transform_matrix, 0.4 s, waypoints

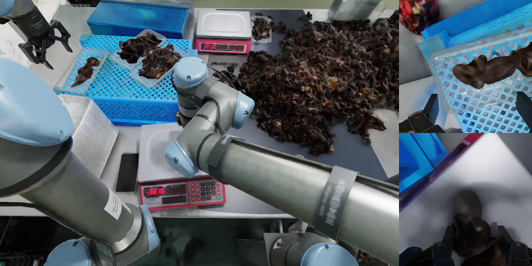R 391 25 139, 0 0 -100, -58 -82 0, 52. L 611 493 277, -1 0 -100, 91 -41 0, 87. Camera 75 2 759, 46 0 -89, 1 -100 0
right matrix: 0.818 -0.575 0.000 0.391 -0.575 -0.818 -0.002 0.025 0.001 0.002 -1.000 0.139; gripper: 0.052
left matrix: 0.409 0.913 -0.005 0.611 0.913 -0.409 -0.003 0.493 -0.005 -0.003 -1.000 0.277; gripper: 0.087

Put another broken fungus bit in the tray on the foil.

right matrix: 0.817 -0.576 0.002 0.391 -0.576 -0.817 0.001 0.025 0.001 -0.002 -1.000 0.192; gripper: 0.012
left matrix: 0.409 0.913 -0.004 0.611 0.913 -0.409 -0.003 0.493 -0.004 -0.003 -1.000 0.278
